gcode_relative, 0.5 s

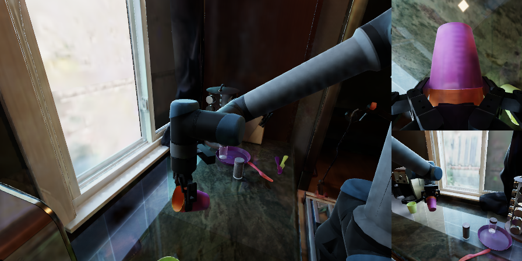R 464 136 122, -3 9 -100, -76 64 8, 74. Camera 240 528 551, 39 -83 -40, -90 -43 1

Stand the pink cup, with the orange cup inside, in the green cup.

G91 G1 X-15.4 Y49.2 Z32.2 A15.9 B-9.8 C5.5 S33.8
